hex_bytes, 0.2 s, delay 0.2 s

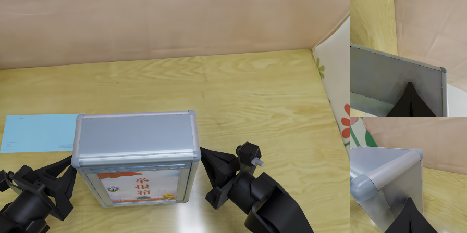R 73 532 141, -66 27 70, 75 22 62, 0. L -160 534 125, 47 28 84, -14 -91 39, 0. Camera 764, 4 93 37, 100 -5 0

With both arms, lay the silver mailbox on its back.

82683D8537F87D282AFFF8358278608438127CBFEA
